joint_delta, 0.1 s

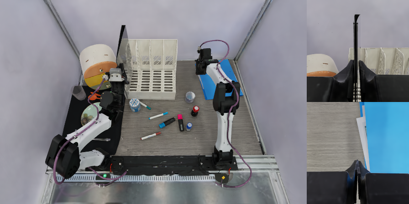R joints 4 134 114 -32 4 3, 578 -270 65, 62 -1 -78, 0 -100 1, 0. L joints -30 71 42 57 -25 13, 380 180 371, 91 -3 42, -3 -100 0, 7. Camera -160 8 963, 50 3 -87, 0 -100 -3

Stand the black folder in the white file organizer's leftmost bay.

L518527519535532476493
